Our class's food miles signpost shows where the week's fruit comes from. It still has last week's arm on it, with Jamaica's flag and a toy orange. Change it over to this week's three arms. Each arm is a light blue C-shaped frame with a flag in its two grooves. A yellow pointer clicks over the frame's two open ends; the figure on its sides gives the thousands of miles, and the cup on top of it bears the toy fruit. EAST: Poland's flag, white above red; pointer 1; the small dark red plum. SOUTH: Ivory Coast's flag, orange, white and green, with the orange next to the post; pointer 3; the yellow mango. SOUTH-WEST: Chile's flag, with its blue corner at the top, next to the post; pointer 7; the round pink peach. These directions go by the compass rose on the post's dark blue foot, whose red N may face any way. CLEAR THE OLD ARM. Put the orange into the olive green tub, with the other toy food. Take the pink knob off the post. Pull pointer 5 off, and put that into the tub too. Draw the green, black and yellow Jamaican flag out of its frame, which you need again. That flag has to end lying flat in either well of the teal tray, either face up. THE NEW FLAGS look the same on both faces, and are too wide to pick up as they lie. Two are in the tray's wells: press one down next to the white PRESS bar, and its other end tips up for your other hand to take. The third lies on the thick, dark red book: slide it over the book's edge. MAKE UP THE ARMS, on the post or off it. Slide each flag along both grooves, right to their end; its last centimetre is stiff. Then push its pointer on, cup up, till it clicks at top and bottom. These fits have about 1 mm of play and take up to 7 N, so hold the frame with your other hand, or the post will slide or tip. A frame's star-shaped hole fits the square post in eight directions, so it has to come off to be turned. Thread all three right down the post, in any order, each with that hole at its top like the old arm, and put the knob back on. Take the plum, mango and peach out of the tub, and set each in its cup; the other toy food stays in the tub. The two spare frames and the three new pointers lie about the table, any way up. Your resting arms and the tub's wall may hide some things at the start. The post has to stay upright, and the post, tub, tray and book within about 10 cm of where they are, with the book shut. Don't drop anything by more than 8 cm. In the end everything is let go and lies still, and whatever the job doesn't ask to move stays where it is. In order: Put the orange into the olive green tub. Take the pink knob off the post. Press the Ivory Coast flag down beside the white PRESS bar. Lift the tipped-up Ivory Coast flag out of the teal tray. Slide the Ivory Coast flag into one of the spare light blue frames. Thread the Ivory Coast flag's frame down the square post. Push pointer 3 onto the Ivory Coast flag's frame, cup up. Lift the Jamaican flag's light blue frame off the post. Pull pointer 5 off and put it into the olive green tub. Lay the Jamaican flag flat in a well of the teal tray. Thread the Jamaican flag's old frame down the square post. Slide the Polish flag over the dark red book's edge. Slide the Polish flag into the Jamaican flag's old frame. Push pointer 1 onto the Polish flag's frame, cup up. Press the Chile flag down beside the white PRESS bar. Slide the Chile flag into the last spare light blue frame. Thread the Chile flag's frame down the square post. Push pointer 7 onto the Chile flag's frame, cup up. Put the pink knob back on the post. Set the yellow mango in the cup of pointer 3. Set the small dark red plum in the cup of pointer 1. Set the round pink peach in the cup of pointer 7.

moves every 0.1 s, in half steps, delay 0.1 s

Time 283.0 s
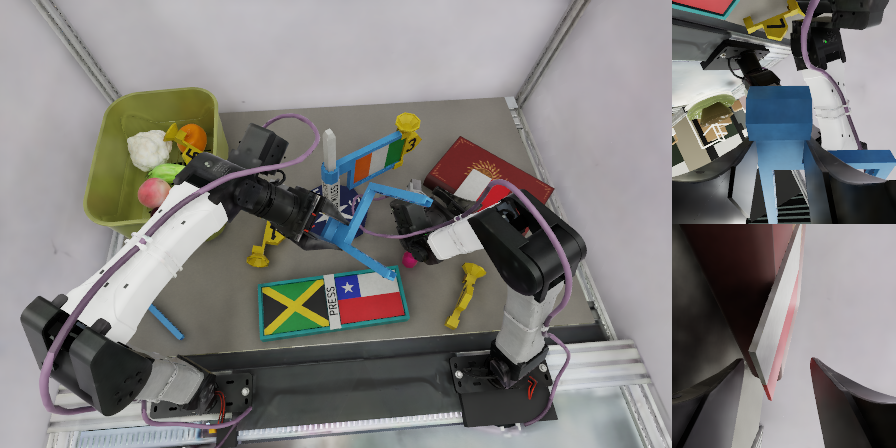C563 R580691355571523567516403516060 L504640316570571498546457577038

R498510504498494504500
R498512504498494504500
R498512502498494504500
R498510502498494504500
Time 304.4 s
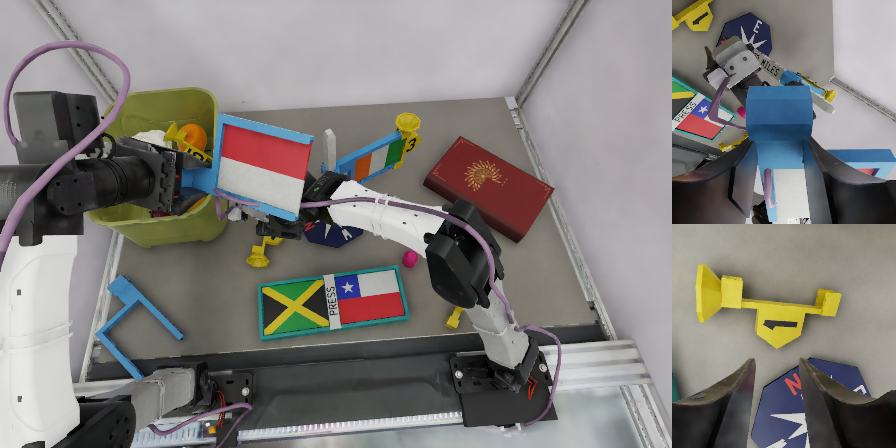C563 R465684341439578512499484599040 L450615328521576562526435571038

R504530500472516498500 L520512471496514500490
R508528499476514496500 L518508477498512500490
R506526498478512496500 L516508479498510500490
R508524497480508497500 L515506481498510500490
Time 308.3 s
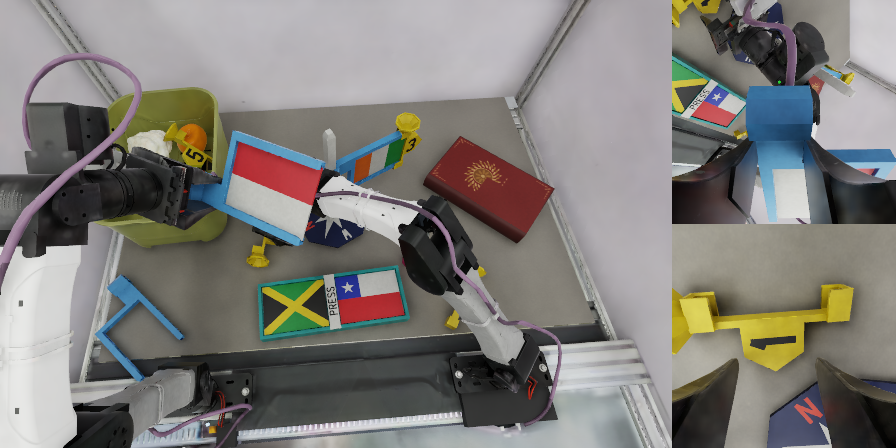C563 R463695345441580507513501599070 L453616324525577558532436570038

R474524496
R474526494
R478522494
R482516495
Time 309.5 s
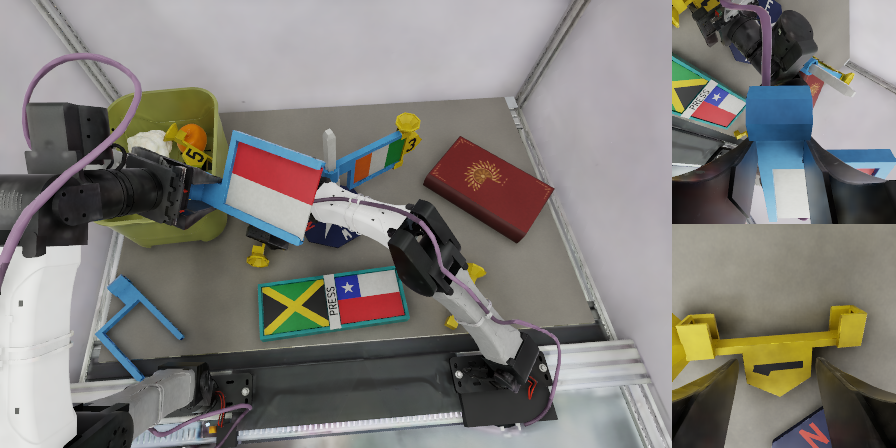C563 R459699344441580507512500599070 L453616324525577558532436570038

hold
hold
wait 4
R502498500500500500460
R502498500500500500460
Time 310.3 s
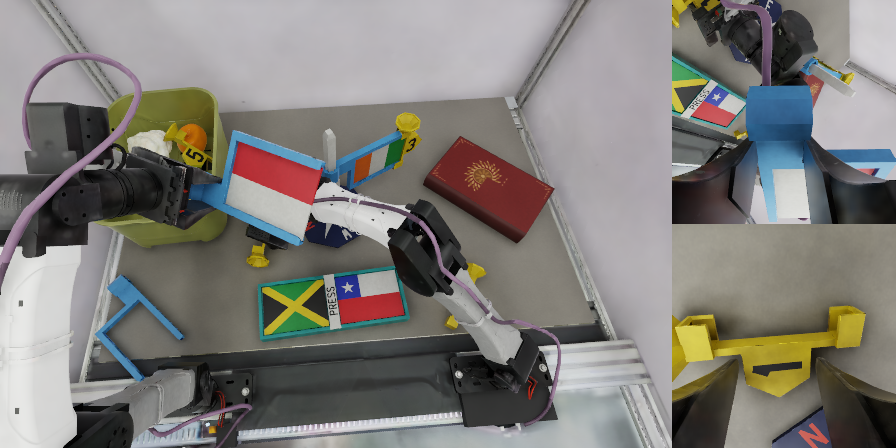C563 R459699344441580507512500599064 L453616324525577558532436570038

R502498500500500500460
R502498500500500500460
R502498500500500500460
R502498500500500500460
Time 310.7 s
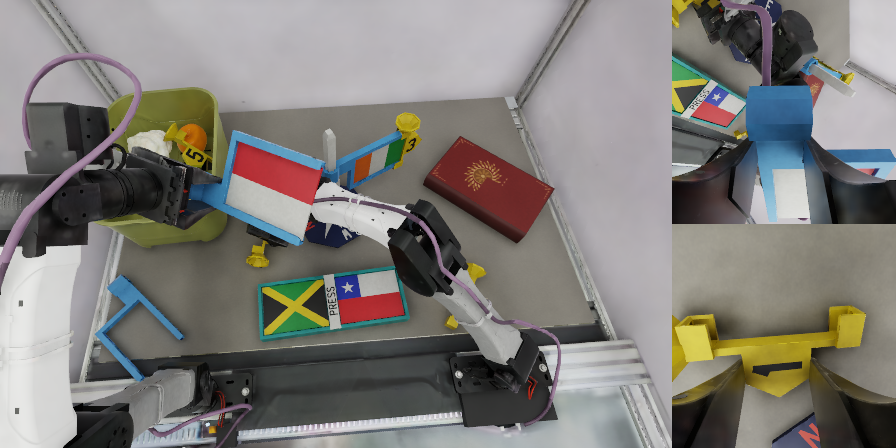C563 R459699344441580507512500599055 L453616324525577558532436570038

R510488495498500496490
R517478491494500494490 L498500500
R514450499500502496490 L494496506504498500490
R509420509506502496490 L491492511508494503490
R503420512508502501490 L491492511508494503490
R499394514520502503490 L481472511518488503490
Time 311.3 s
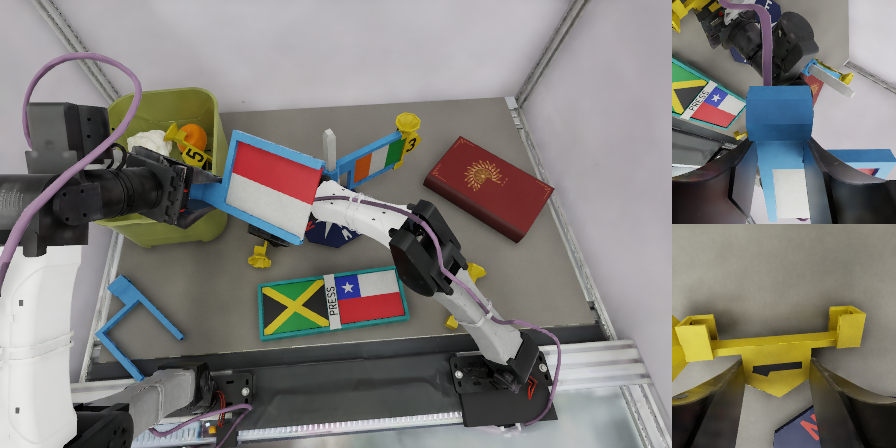C563 R460697344443582507513500599055 L453616324525577559532436570038

R502388506526502504490 L467454510528480506490
R514390499532504500490 L456430505540472507490
R519394493538502499490 L450412502548466506490
R527412492540502495490 L444402500550462504490
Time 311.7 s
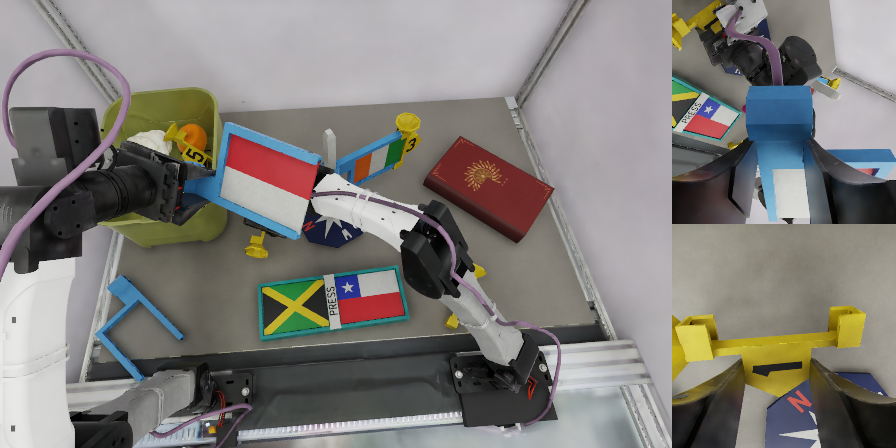C563 R462685345444581517516490598055 L450610324519568571530427562038

R526428502541504493490 L442400504550460504490
R529440508543506489490 L435404507550456502490
R535442509545508489490 L433404509550454502490
R542434503547508488490 L425408508548450502490
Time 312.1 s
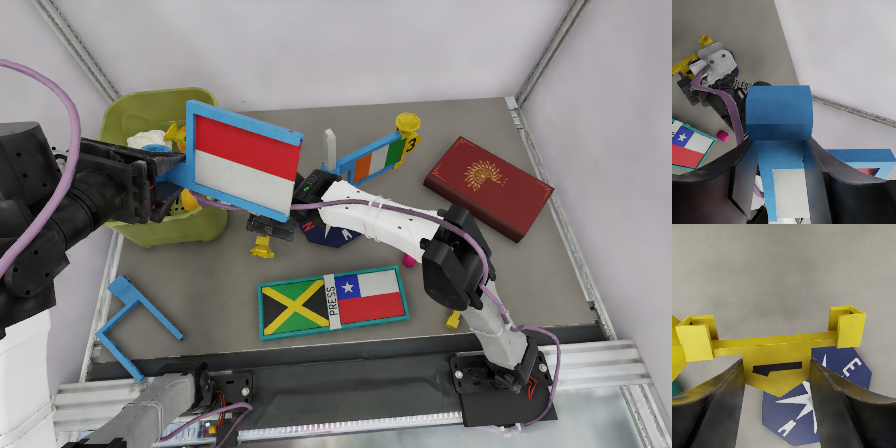C563 R466680343449581529516476596055 L445599323508553584524417550038

R544420499551508488490 L419408508548448502490
R543402491553508492490 L419428508542448503490
R544394481553506492490 L421448506534450505490
R538406481547506493490 L433462505526458504490
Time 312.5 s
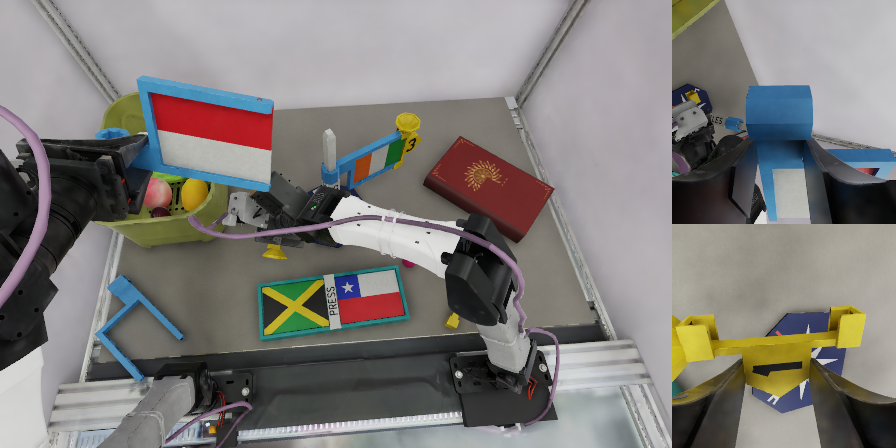C563 R473675339457578545516457589055 L437591322490537592518409538038

R534404476544504497490 L444482504518464505490
R532408472540504501490 L452502502510470507490
R537408463540504501490 L458518501505472508490
R526418476534504503490 L466508499506478506490
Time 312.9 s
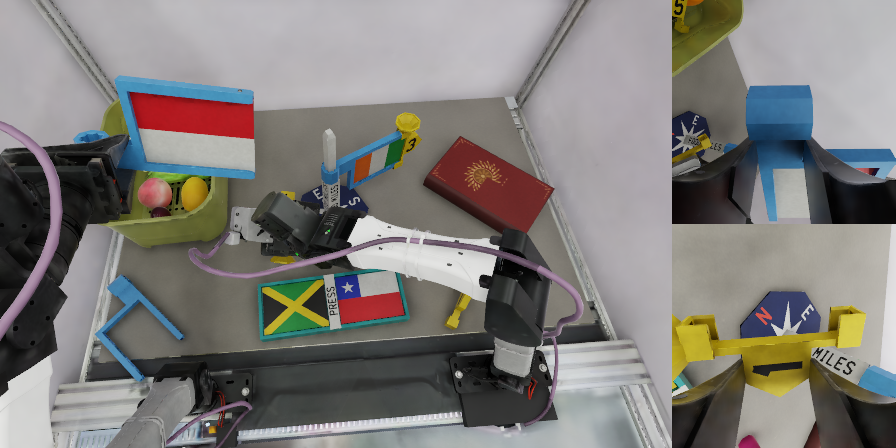C563 R479664331459570559514441580055 L430594323475534591516409539038

R522410476534504507490 L476516496501484510490
R524410476533506511490 L484526493497488512490
R532406468535508511490 L489546489493492516490
R524418474529506510490 L489534491495492514490
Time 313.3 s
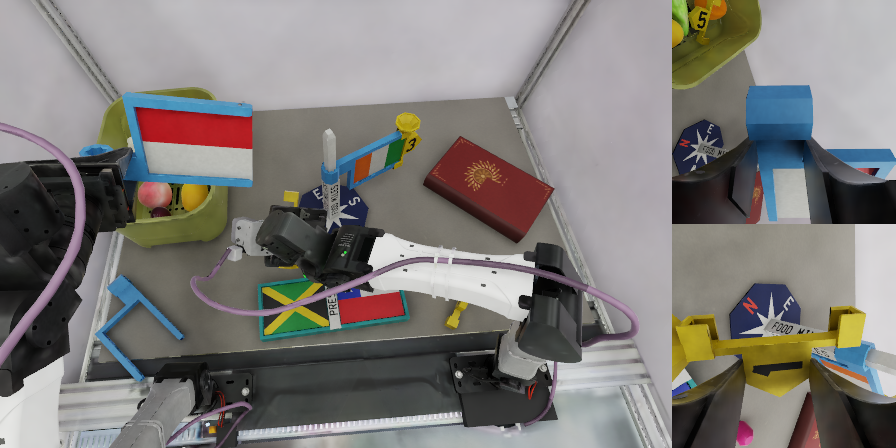C563 R483655325458561567515432572055 L429602323471538588519412544038

R522410476529506516490 L493538487493496514490
R524414478527508518490 L501538486491500513490
R528420472525508518490 L507550483489504513490
R522424476523506516490 L503540484489502513490
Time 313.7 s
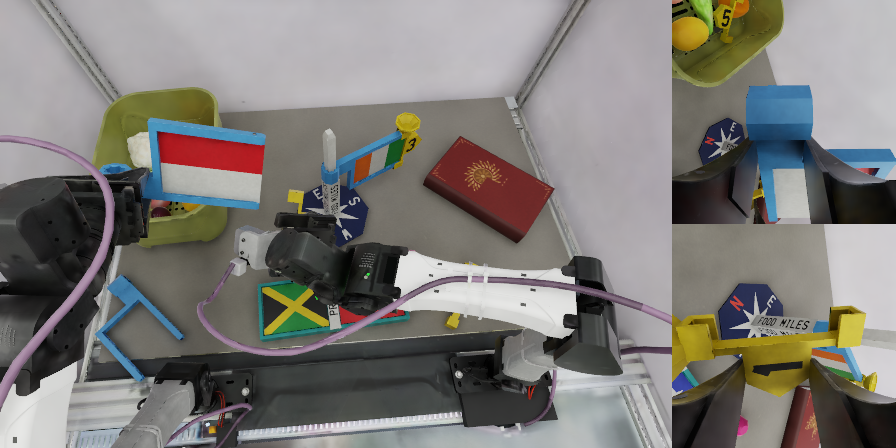C563 R486645320454551573520426564055 L431610321472543586525417549038

R519432483519506515490 L501534484491500511490
R517444491517508513490 L499528486493500512490
R515456493515508511490 L501528484493500510490
R513460493513506509490 L497526486491500509490
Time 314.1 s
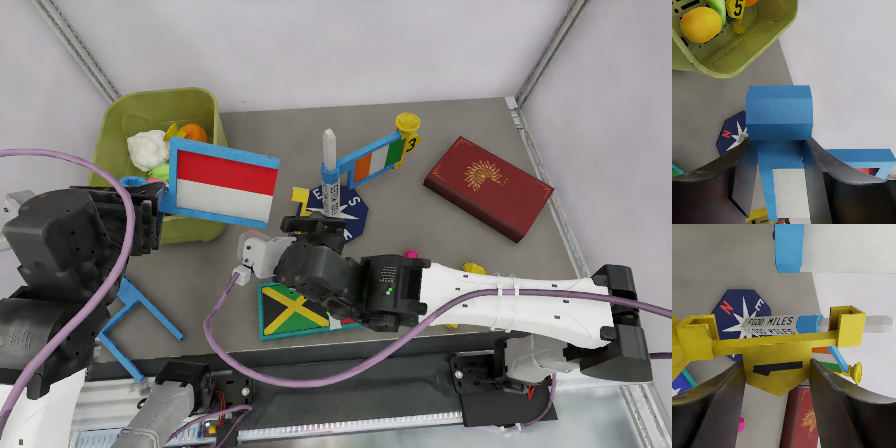C563 R487639317452544576526424560055 L433615320474545585529420552038

R513462493511504509490 L497518488493498508490
R512464497509504509490 L493512489495498508490
R510466497509504509490 L495516490496498506490
R508468497510504507490 L495516488496498506490
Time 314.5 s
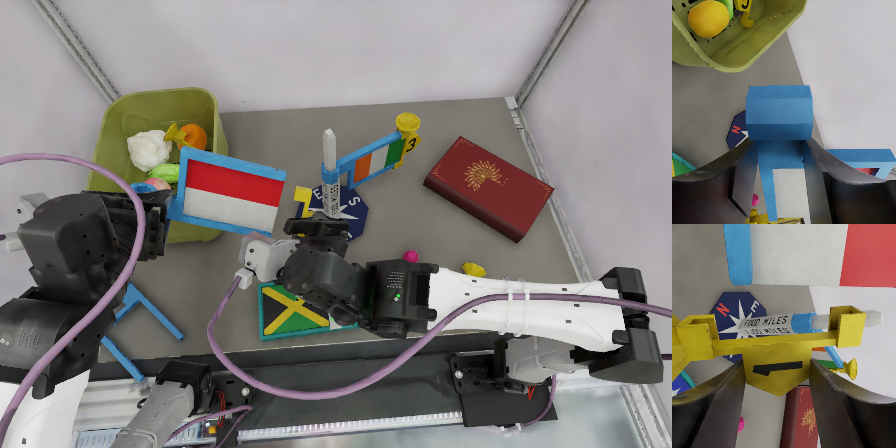C563 R488636316451541577528424558055 L435618319475548584532422553038

R508470495510504507490 L497516488496498506490
R508472495508504507490 L499514488496498506490
R508474497508504505490 L495508492498498506490
R508476499508504505490 L488504493500494506490
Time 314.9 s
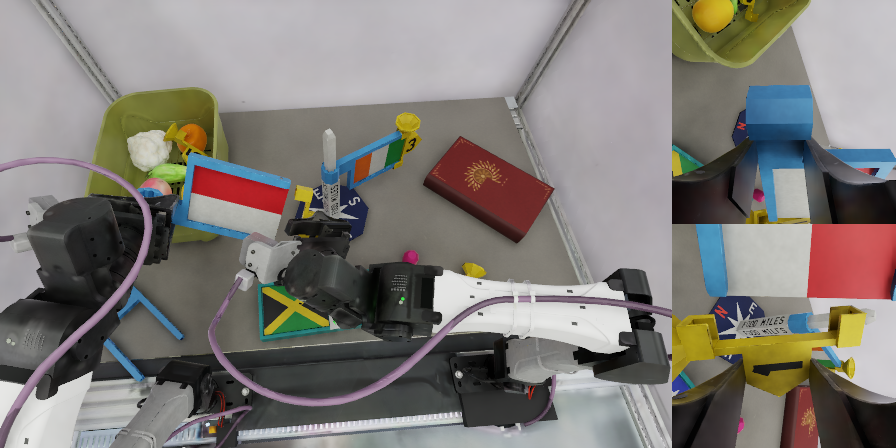C563 R489634315451539578530423557055 L436621318477549584534423554038

R506478498506502504490 L486500493500494504490
R506480500506502504490 L486498493500494504490
R506480500506502504490 L486500495500494504490
R506482500506502502490 L486498495500494504490
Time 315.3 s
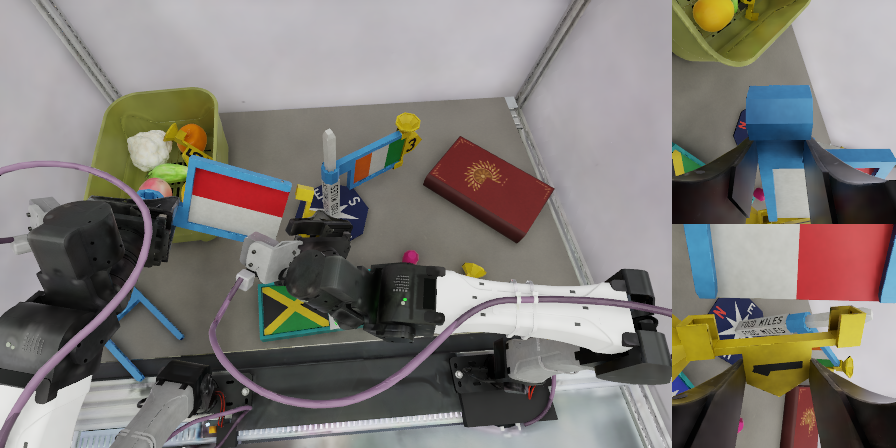C563 R489634315451538578531423556055 L436621317477549584535423554038

R504488500 L488498495500494502490
L492498497
L496498498
hold
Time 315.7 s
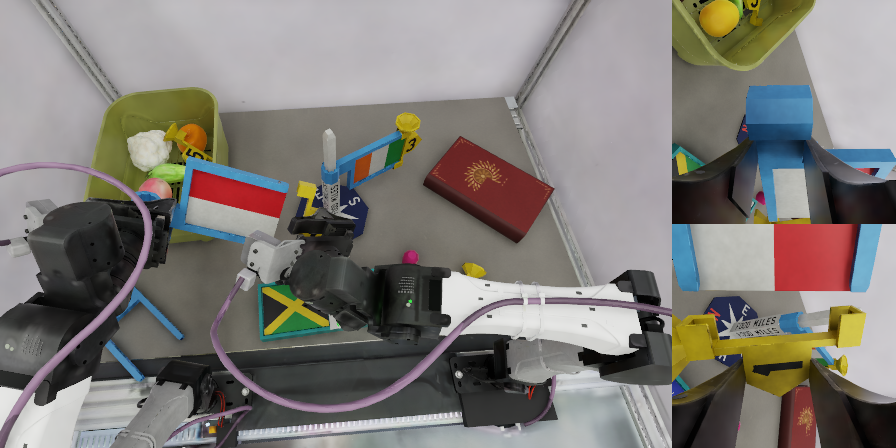C563 R490631315451535580532422554055 L435621317474549583535424555038

L500496500
R498504500 L500494500
R498504500 L500494502
R498504500 L502494502
L504494500
L504496500
L500494502
L500496502
R492502497502504500490 L502496500
R488498497506506500490 L504496500
R484496497508508501490 L504494500
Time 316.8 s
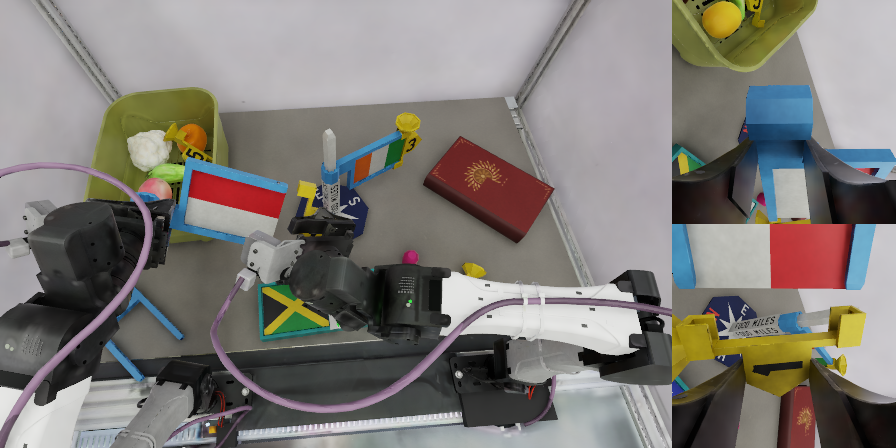C563 R490631315451535580532422554055 L435621317474549583535425556038

R480496498510510501490 L502496500
R478492502512512501490 L500496500
R480484502512512503490
R484480505510510505490
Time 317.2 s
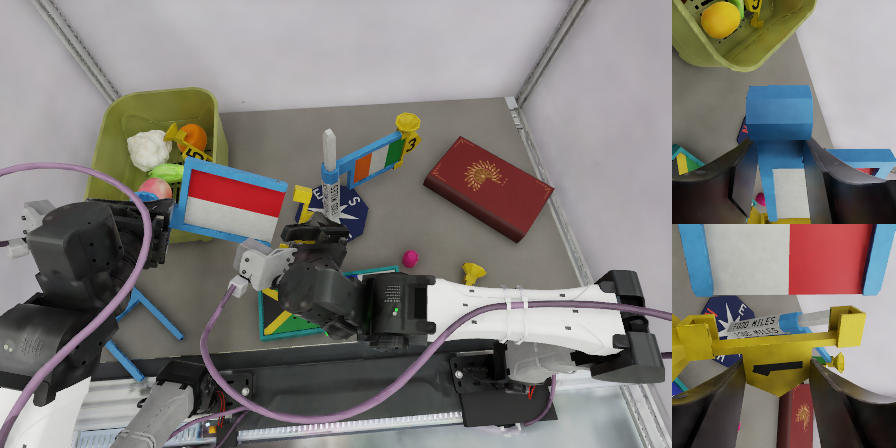C563 R487633313455532583532419549055 L435621317474549583535424555038

R490476505508508507490
R494478506506506506490
R494482504504504504490
R492484503
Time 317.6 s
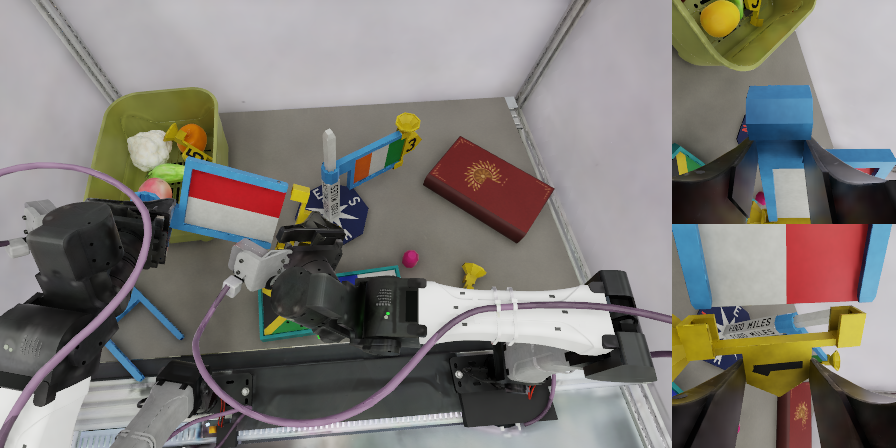C563 R487632314457529585535418546055 L435621317475549583535424555038

R492486501
R494490502
R496496500
hold
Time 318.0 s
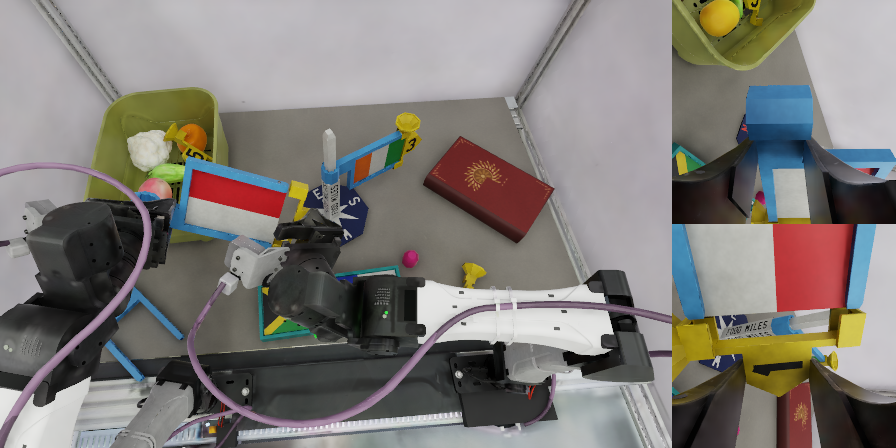C563 R486630314457528586536418545055 L435621317475549583535424555038

hold
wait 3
R496496500
R492494499
R488492499
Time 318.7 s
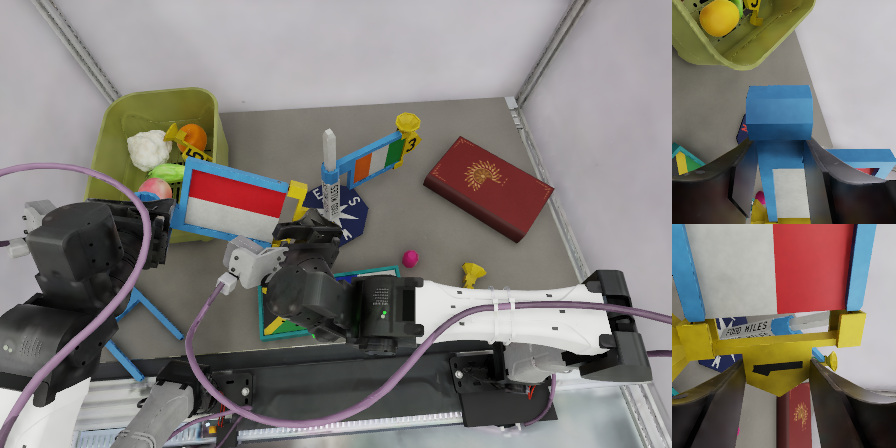C563 R485629314457528586537419545055 L435621317475549583535424555038

R488494499
R494498500
hold
R504504498
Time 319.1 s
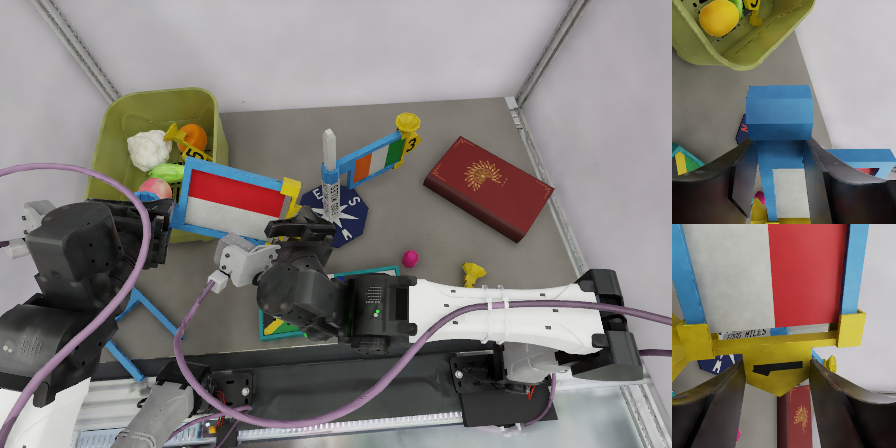C563 R483628314457527586537419545055 L435621317475549583534424555038

R504504498
R504504498
R504502500
hold
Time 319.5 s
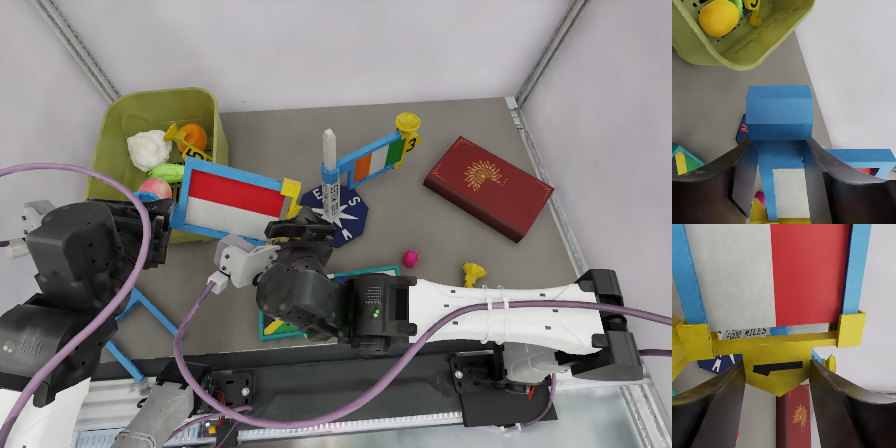C563 R483629314457528586536418545055 L435621317475549583534424555038

hold
hold
R498498500 L502500500
R492496499 L504502500
R488494499500498502490 L506504500500502500490
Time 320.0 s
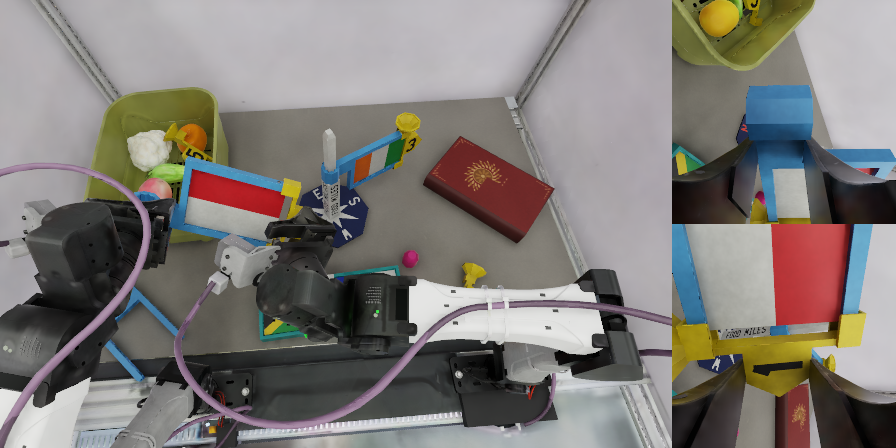C563 R483628314457528586536418545055 L435621317475549583535424555038

R482494499 L506506498498504502490
R476490496499496508490 L512512497496508500490
R471488492499492512490 L520516496492512499490
R469486492497492512490 L522520496492514499490
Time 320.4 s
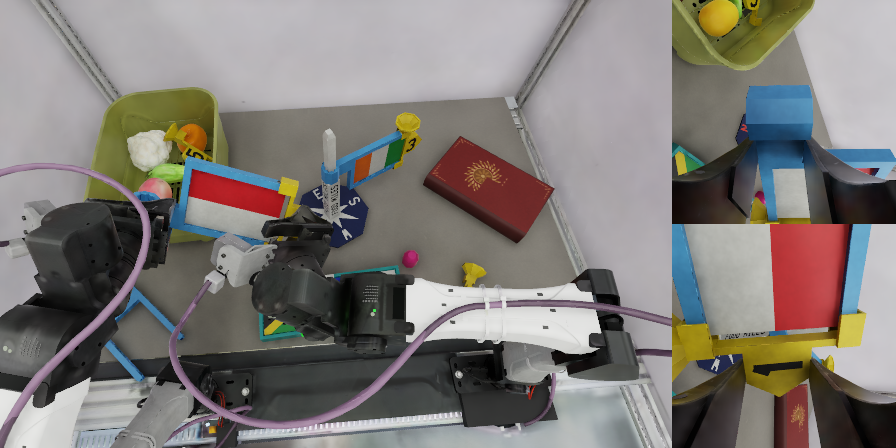C563 R482628314457528586535418545055 L435621317475549584535424555038

R467486489497490514490 L525522494490514499490
R467486491497492514490 L523522494490514499490
R469486490497490516490 L523524494490514499490
R467486491497492516490 L523524494490514499490
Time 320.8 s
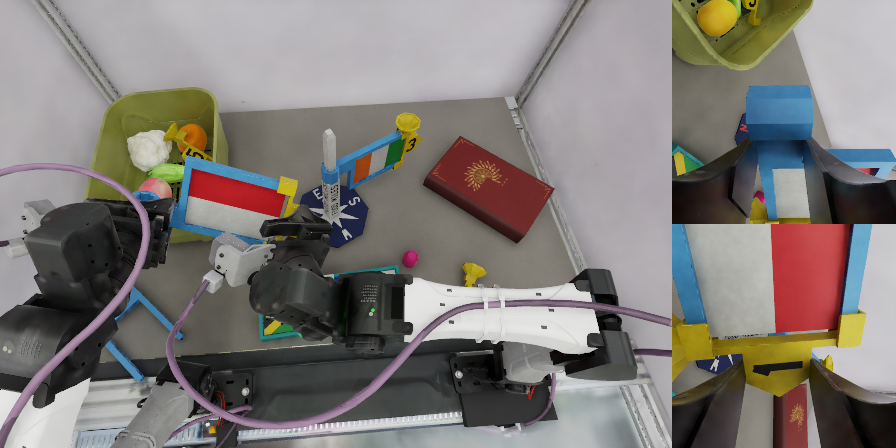C563 R482627314458528586535418544055 L435620317475548584534424554038

R467486491497490516490 L523524494490514499490
R467486491497490516490 L523524494490514499490
R467486489497490516490 L523524494488514499490
R465486491497490516490 L523524494488514499490
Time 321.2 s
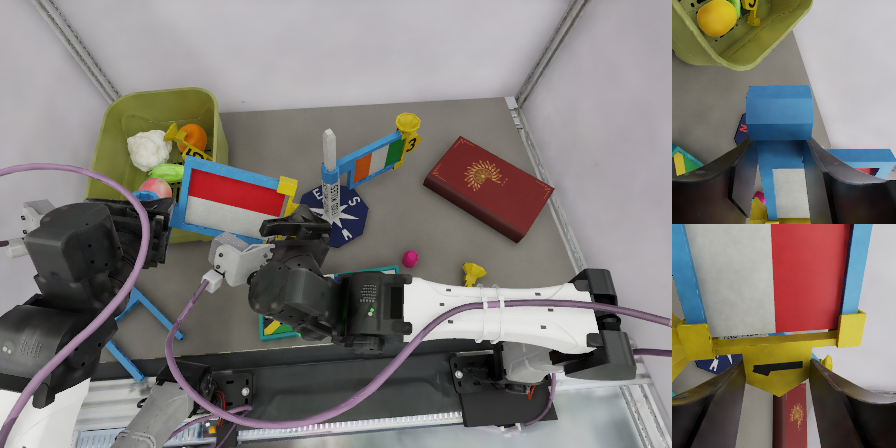C563 R482627314458528586535417544055 L435620317475548584534423554038

R465486491497490516490 L523524494490514499490
R467488491497492514490 L521522494490512499490
R469488492497492514490 L519520493490510499490
R482490497499496510490 L510514497494506500490
R488494499500496506490 L506512496496502502490
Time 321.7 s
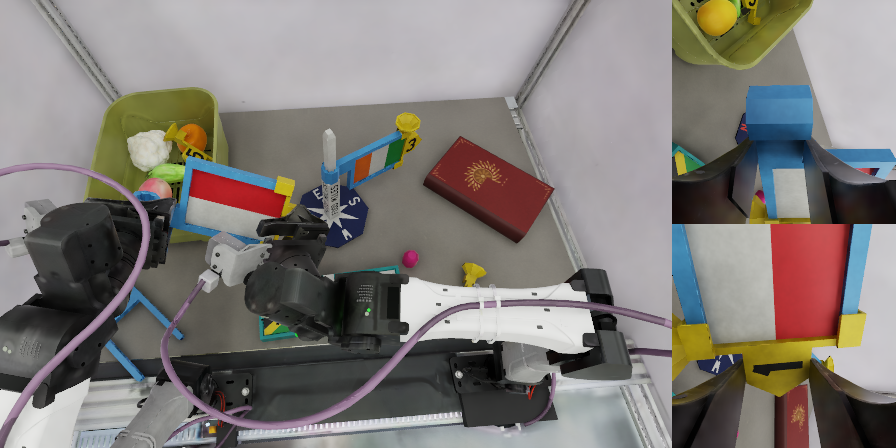C563 R481627314458528586536418545055 L435620317476549584535424554038

R492496499 L502508498
R496500502500498502490 L496504500498498502490
R500502504500500500490 L492502499500496502490
R506506504500502498490 L488498501502492502490
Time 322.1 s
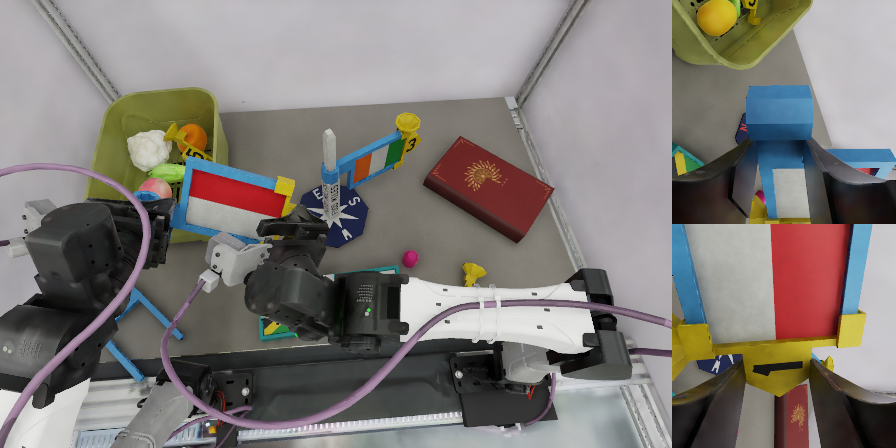C563 R481627314458528586536418545055 L435621317475548584535424554038

R504504504 L488498501502492502490
R504504504 L488498501502492502490
R504504504 L488498501502494502490
R504504504 L488498501502492502490
R504504504 L488498501502494502490
R504504504 L488498501502494502490
R504504504 L488498501502494502490
R504504504 L490498501502494502490
R504504504 L490498501502494502490
R504504504 L490498501
R504504504 L492498501
R504504502 L492498501
R504504500 L492498501
R504504500 L494498502
R504504500 L494498502
R502504500 L494498502
R502504500 L494498502
R502504500 L494498502
R502504500 L496498502
L496498502
L496496502
R504500500 L496496502
R504500500 L498496502
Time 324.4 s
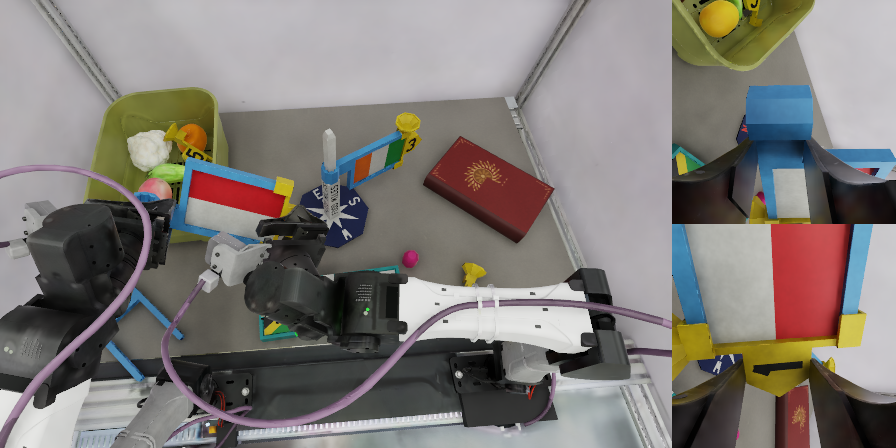C563 R481628314457529586536418545055 L435621316475549584535424555038

R504500500502500498516 L498496502
R504500500502500500516 L496496502
R504500500502500498515 L496496502
R504496500 L506494502
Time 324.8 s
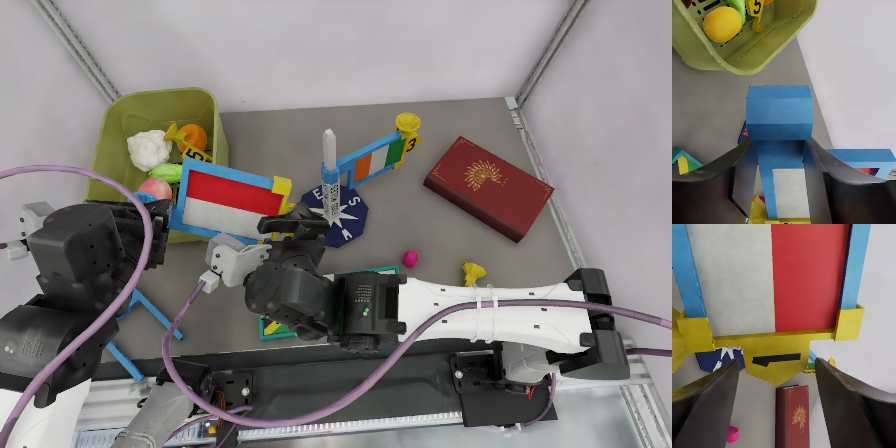C563 R481629314457529586535418545069 L433621317472548583535425556038

R504492500 L512494503500506496490
R504492502 L512494503500506496490
R504494502 L512494503500506496490
R515494489498504500500 L512494503502506496490
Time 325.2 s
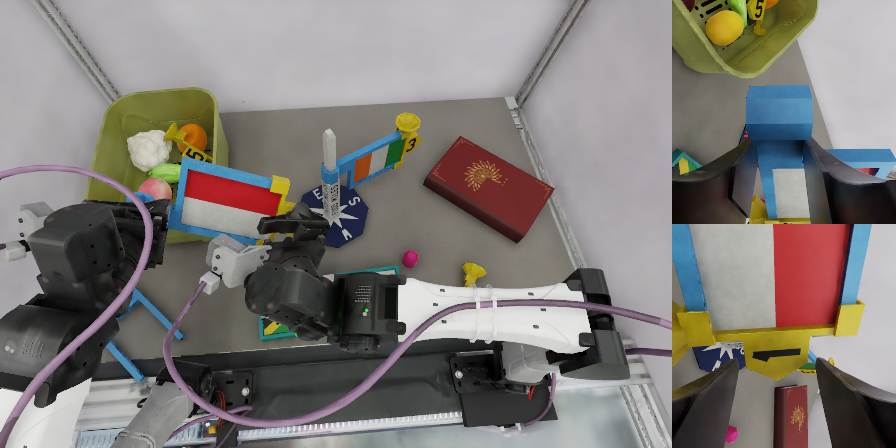C563 R481629314457529586534417545070 L433621317471548583535425556038

R526496476496506498500 L512490503502506498490
R530496452492498497500 L509484509506510506490
R526492428488490499500 L507478515507514515490
R529504438482486499500 L506472531508520527490
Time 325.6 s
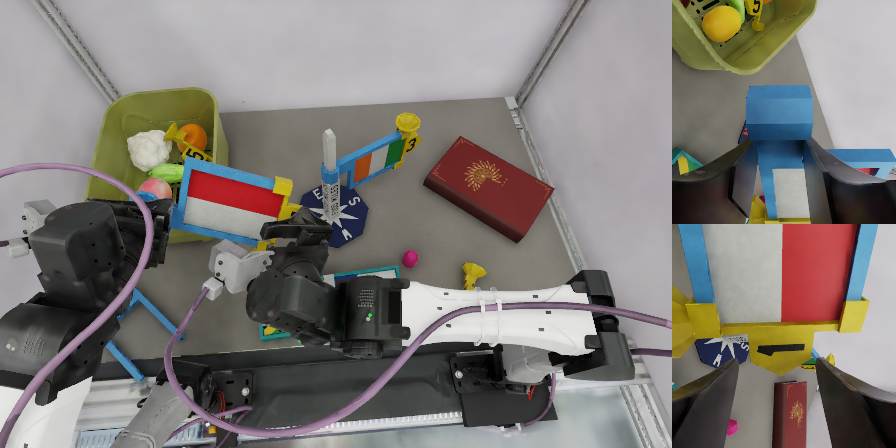C563 R483628309456531584532418547070 L434621317473547584538425554038

R535522461476484494500 L507472545507526537490
R541548487471486490500 L508470553507530543490
R540568499467486485500 L510468555509532547490
R542576507465490483500 L512460551511534547490
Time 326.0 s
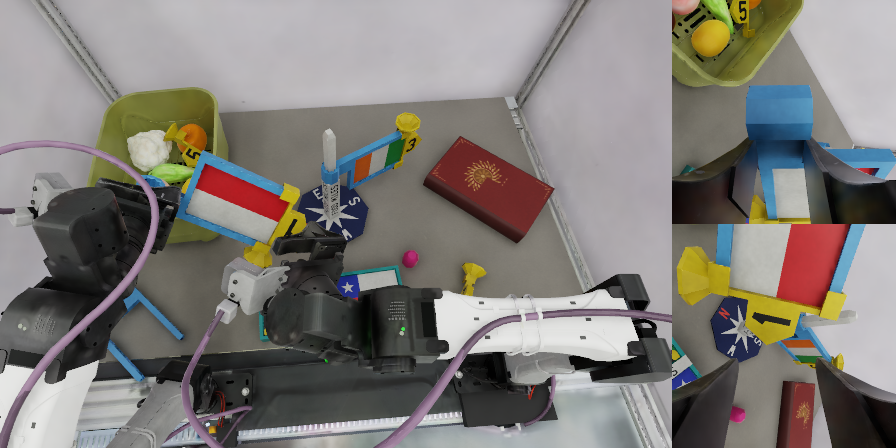C563 R487629305450538578528422555070 L436620323476544587554432549038

R539578509463492485500 L517452545515536545490
R540576505463494487500 L521446542517536545490
R542572503461494491500 L523440540519536544490
R542570501460496493500 L527436536523538544490
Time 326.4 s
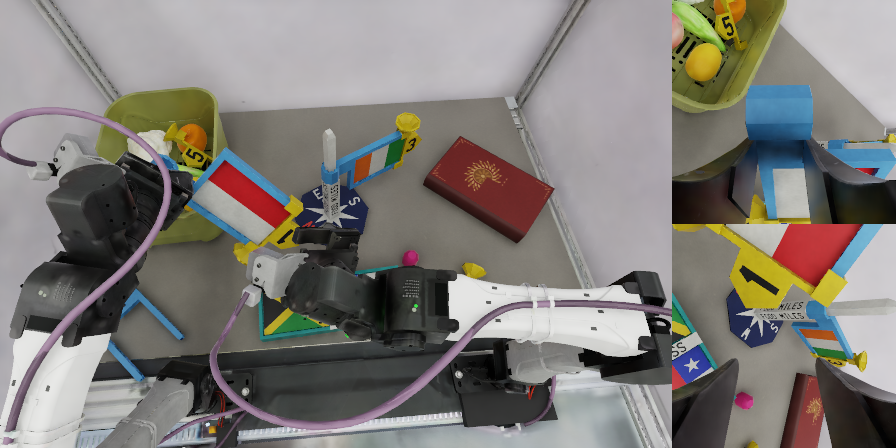C563 R493637308451551571522429567070 L438620330482539591575446538038

R540566499458498495500 L529436536523538544490
R538566497458500497500 L535438535525540544490
R536564495458500499500 L540436533525542542490
R537564493456502501500 L546434532527544542490
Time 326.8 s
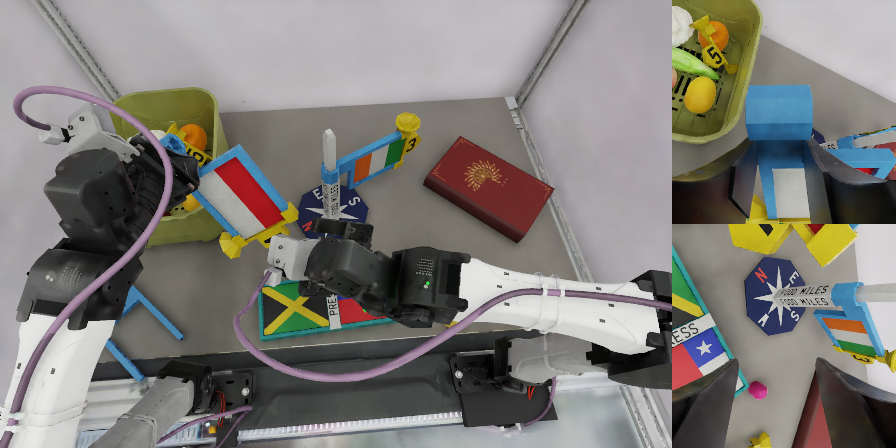C563 R500646312453564560522442578070 L441615336492529595591463519038

R535560491456502503500 L550430530529544540490
R531554488455504507500 L552430528531544540490
R529554486455504507500 L554430528531544540490
R527550482455506509500 L554430526533542541490
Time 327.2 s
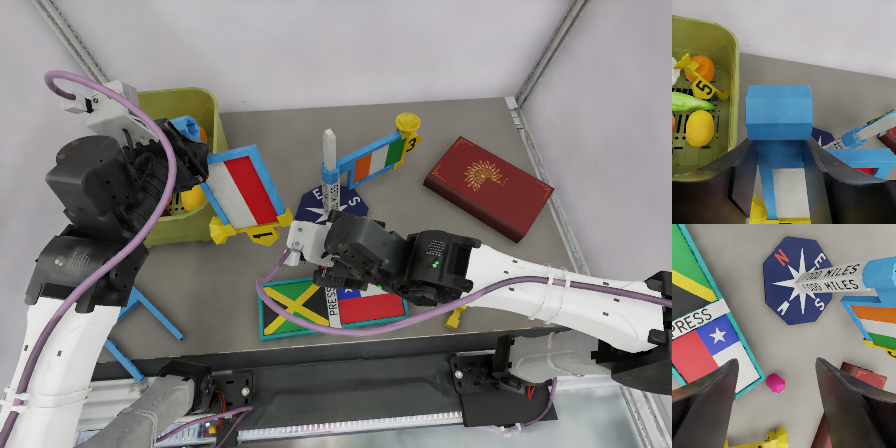C563 R505652314452572550525457587070 L447611341506521598598480498038

R525548482455506511500 L554430524533542541490
R524544480453506511500 L554432522535542541490
R524542480453506512500 L555432520537542541490
R522538478453508514500 L555436520539540541490
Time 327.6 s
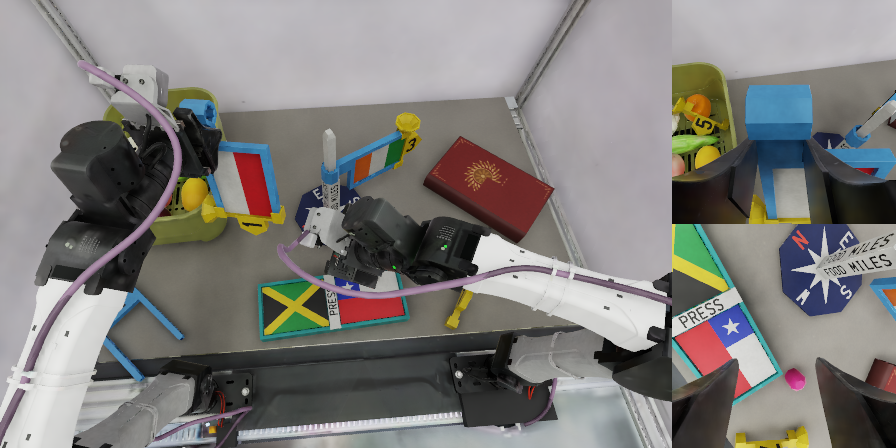C563 R509657315451577540532473591070 L452607345521513597598499479038

R522538474453508514500 L555436520539540541490
R520532471453508516500 L553438520541538541490
R518528471453510516500 L549438520543536541490
R518526471450510518500 L547442520543534541490
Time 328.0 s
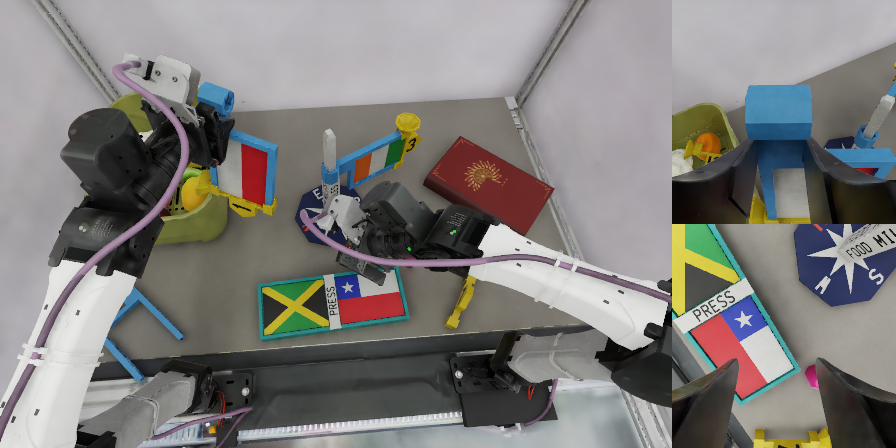C563 R514662316447580529539492592070 L458605350535506593591520464038

R518524469450510518500 L545444519545534543490
R519522467450510518500 L543450519545532543490
R519518463450510520500 L543452519547530544490
R517516463450510520500 L539454519547530544490
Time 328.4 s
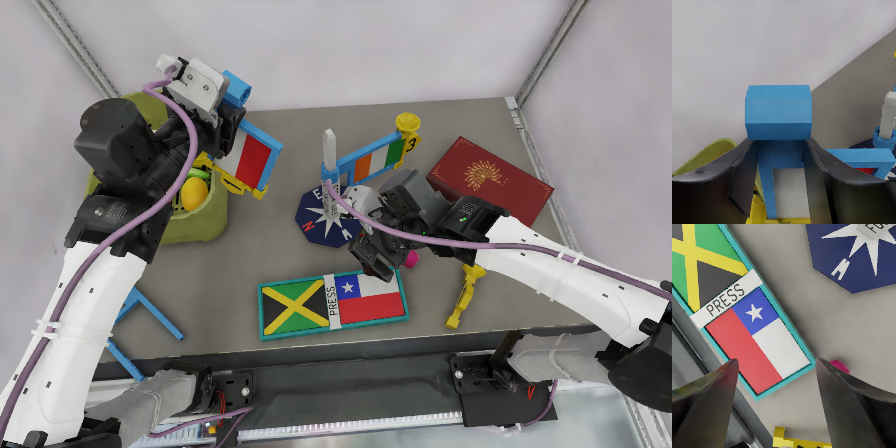C563 R518665316443580519545512588070 L462604355547501588579543457038

R519514463448510520500 L539458521547528544490
R517510463448512522500 L539466521547528546490
R517508461448512522500 L537468521549528544490
R517508457446512522500 L539470519551528544490
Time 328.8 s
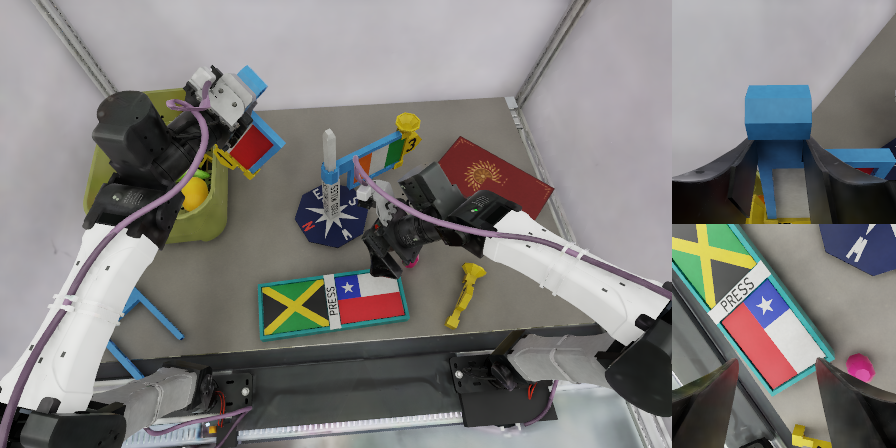C563 R521667316438577511550529582070 L466605359557499582565561455038

R517504459448512524500 L539472517551528544490
R517502459446512524500 L539480515551526542490
R517500459446512524500 L541488513551526542490
R515496459446512526500 L545494511551528540490
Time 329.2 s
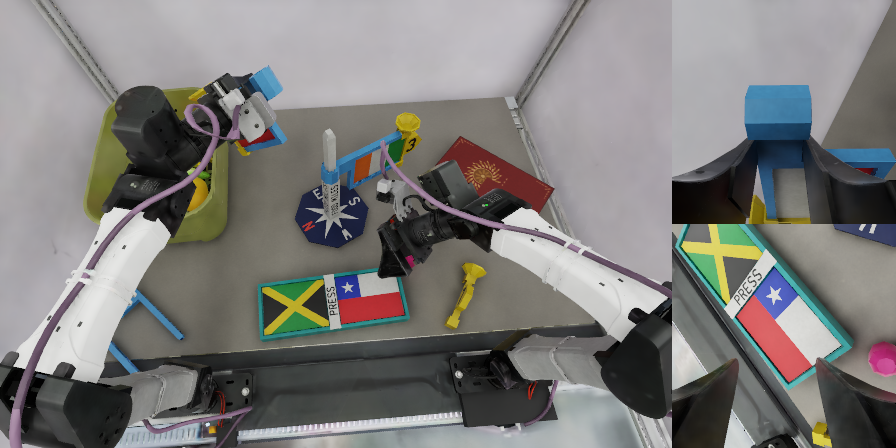C563 R526669315430572502554550568070 L471607364568497573544581462038

R515498459444514526500 L549502510549530540490
R517500459442514526500 L556512504549532540490
R517498459442516526500 L560520501547532538490
R517500461442516528500 L567520493549534536490
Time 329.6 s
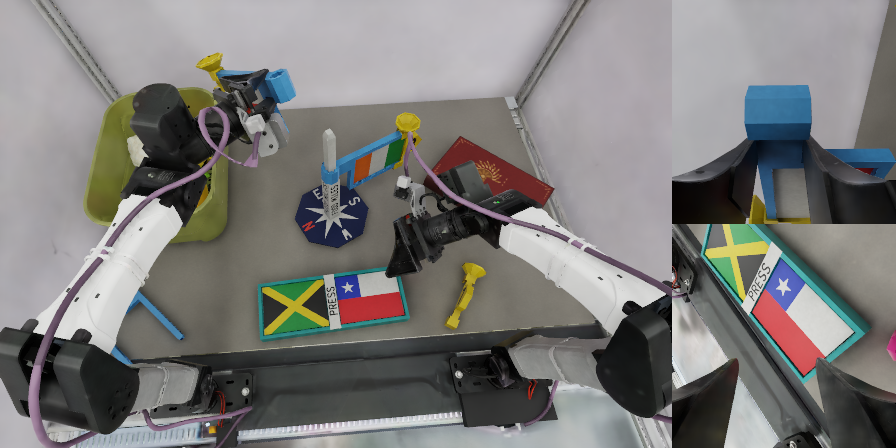C563 R530670314424565498554564555070 L475609368576497564527592472038

R517504459440516528500 L573524487550536534490
R517504463440516526500 L569528483544534529490
R513502465446514524500 L563528483536530523490
R509500467450512520500 L554522482531526518490
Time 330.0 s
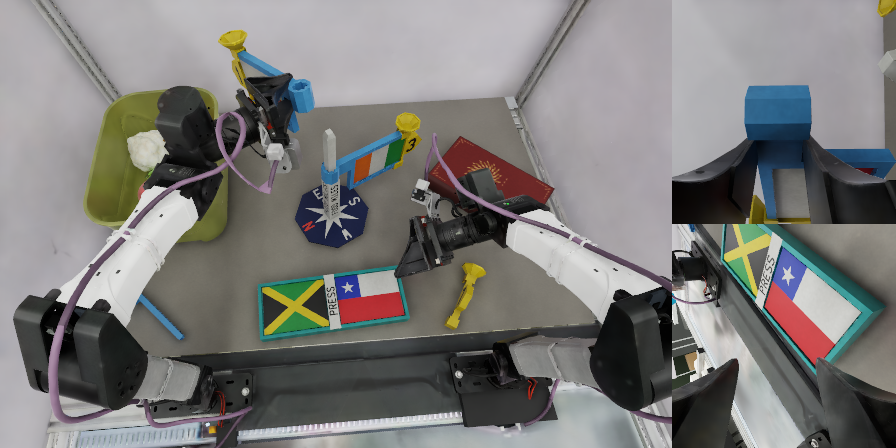C563 R535673312418557495552578534070 L484614369586498550509599488038

R502496468461508517500 L541514483523520514490
R502494472463506515500 L535512483519516511490
R502494472465506515500 L531510482517514509490
R502496474465506513500 L531510482516514507490
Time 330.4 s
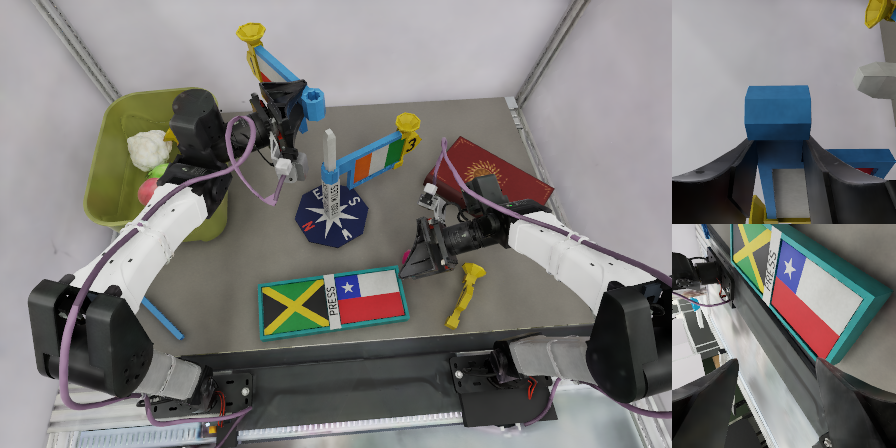C563 R537673311416554494551582526070 L487616369590498544504600495038

R502498472465506513500 L531514484514514507490
R500496474469504514500 L527516486510510507490
R500496474469504512500 L525518488508510507490
R500496474469506512500 L525518486508510507490
